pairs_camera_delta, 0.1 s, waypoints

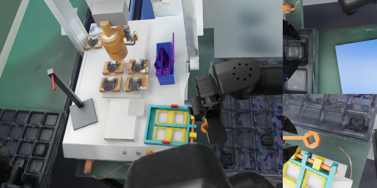R 213 74 954, 18 32 93, -97 22 11, 21. L -398 311 987, 17 47 86, -97 -5 23, 41. Camera 967, -18 -47 -86

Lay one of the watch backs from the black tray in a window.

R: position x=+0 y=+0 z=+0 rotation rx=+0.0 ry=-0.2 rz=+0.1 grip=+1 | L: position x=+1 y=+3 z=+2 rotation rx=+0.2 ry=+0.1 rz=+0.4 grip=-1
